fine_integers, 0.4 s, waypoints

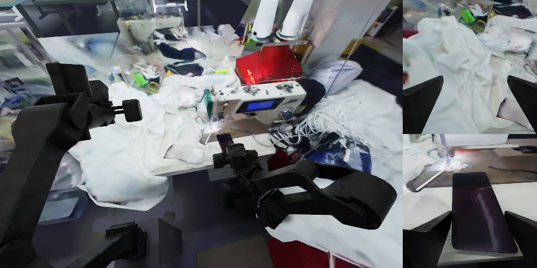R 278 -178 17, 84 -5 -54, -7 -100 -1, 66. L 354 224 276, 75 -1 -66, -2 -100 0, 86. Camera -33 17 624, 58 -11 -81, -19 -98 0
27783,-17799,1722,27330,-961,14917,6636,35418,22410,27625,28568,-233,12899,8600

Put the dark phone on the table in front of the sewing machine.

27686,-18038,1585,29326,117,11163,8478,35420,22400,27640,28559,-229,12904,8600
